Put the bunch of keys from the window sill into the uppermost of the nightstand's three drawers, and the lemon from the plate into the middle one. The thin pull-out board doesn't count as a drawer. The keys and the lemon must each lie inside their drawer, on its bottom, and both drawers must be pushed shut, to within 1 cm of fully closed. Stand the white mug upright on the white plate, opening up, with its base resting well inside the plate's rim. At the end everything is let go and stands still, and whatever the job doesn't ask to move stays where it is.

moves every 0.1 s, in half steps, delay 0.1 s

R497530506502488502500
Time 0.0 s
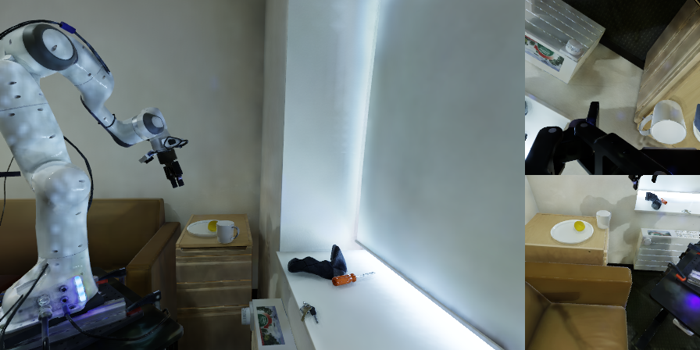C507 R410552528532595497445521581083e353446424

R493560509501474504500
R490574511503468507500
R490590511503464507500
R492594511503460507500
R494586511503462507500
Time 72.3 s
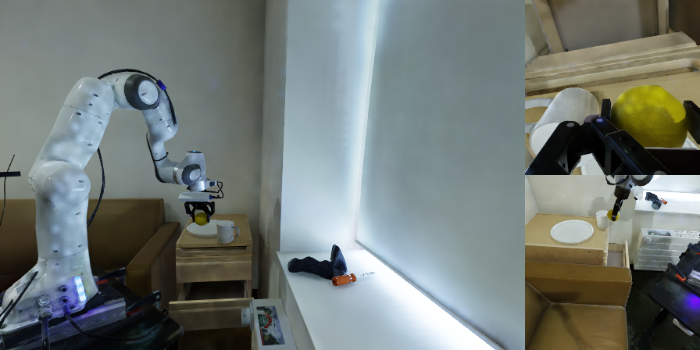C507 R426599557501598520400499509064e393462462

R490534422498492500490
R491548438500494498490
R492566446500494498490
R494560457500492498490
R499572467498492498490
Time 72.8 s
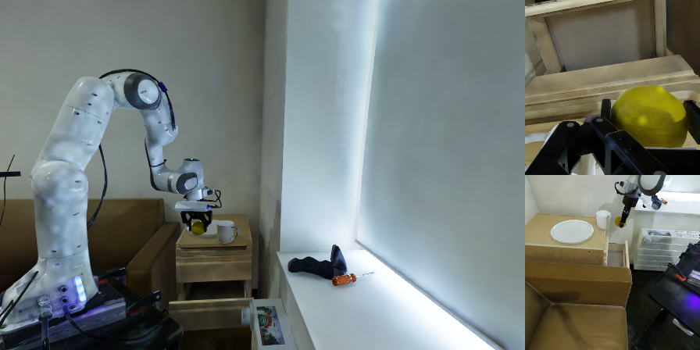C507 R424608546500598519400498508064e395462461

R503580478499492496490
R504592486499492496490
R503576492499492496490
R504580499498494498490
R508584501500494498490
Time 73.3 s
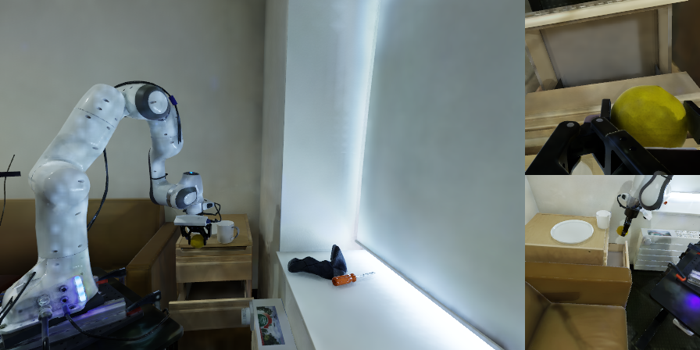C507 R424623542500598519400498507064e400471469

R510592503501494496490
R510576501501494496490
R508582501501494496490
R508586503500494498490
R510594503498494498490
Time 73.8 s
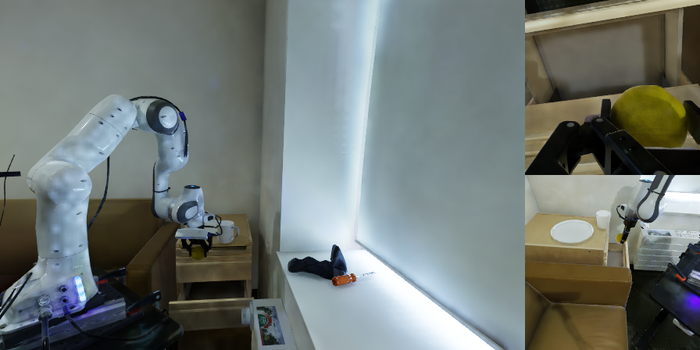C507 R425638542500598519400498507064e405481476

R510576503498494498490
R510582503501494496490
R510586503501494496490
R510594503501494496490
R508578503501494496490
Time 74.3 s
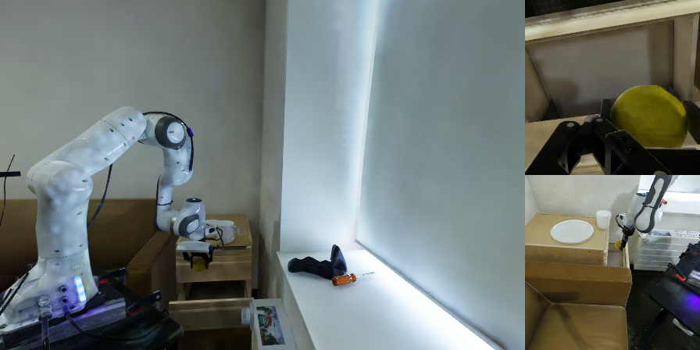C507 R426653542500598519400498507064e408494482

R508582503501494496490
R510586503501492496490
R510594503501492496490
R510578503500492498490
R507582505500492498490
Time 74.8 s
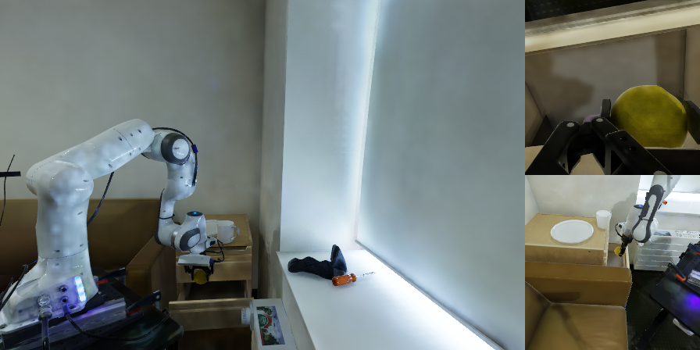C507 R427668542500598519400498508064e411507486

R509586507501492496490
R509594509501492496490
R509578507501492496490
R507584509501492496490
R506588513501492496490
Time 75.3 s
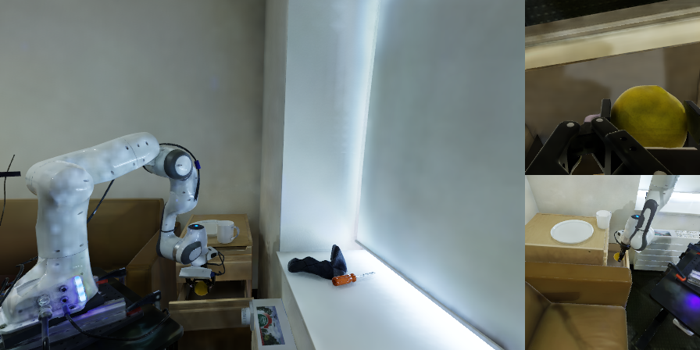C507 R427681543499598518400498508064e412520488

R506592515501492496490
R504580513501490496490
R502576510501490496490
R505566509501490496490
R505558509501490496490
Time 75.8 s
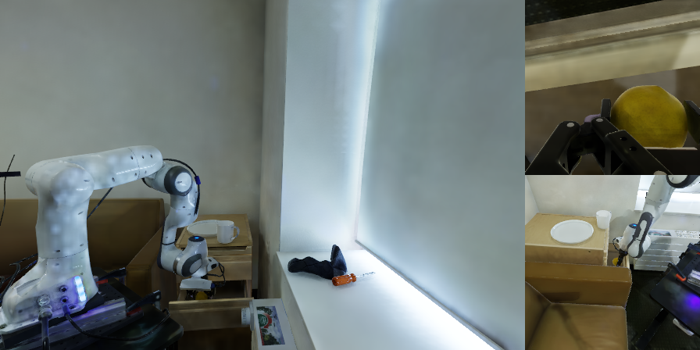C507 R427695545500598519400498508064e411534489

R505550509499490496490
R503542507498490498490
R501534504498490498490
R502530502496490497490
R500526500496490499490
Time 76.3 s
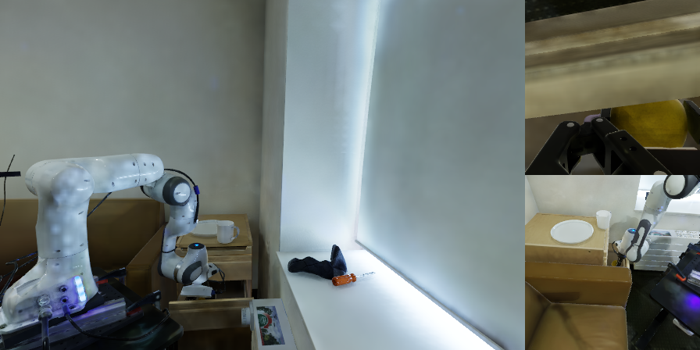C507 R428703546501598520400499508064e410543488

R500526500496490499490
R500526500496492499490
R498520500496492499490
R496514497496492499490
R496510497496490499490
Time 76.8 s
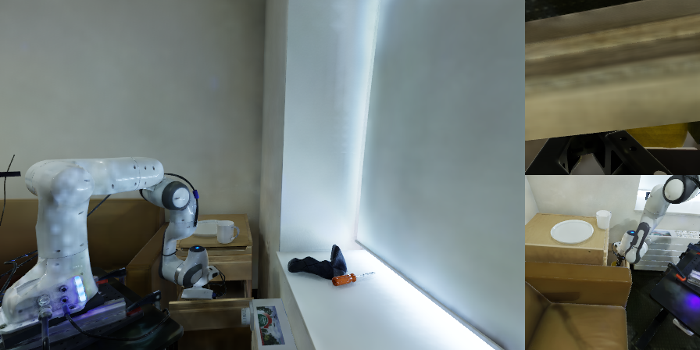C507 R428706547501598520400499508064e409547488

R494508497496492499519
R495506495496492499519
R495506495496492499519
R497506493498492500513
R499504494498494500500
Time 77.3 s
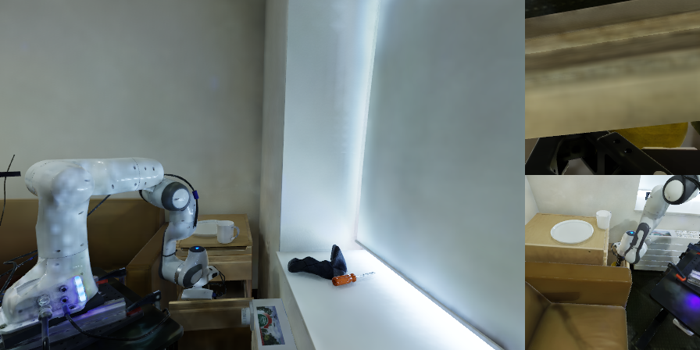C507 R427706547501598519400499506083e409547488

R501504494
R503502494
R502500498
hold
hold
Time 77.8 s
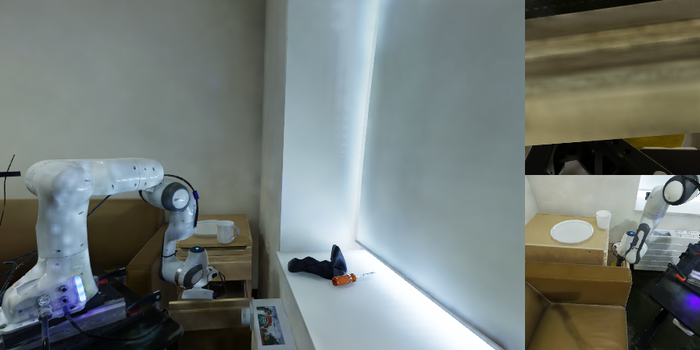C507 R428707547501598519400500504083e409545488

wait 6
R499452492
R498406484
R498360473
R494326463
R490354460
R487352441
R485352427
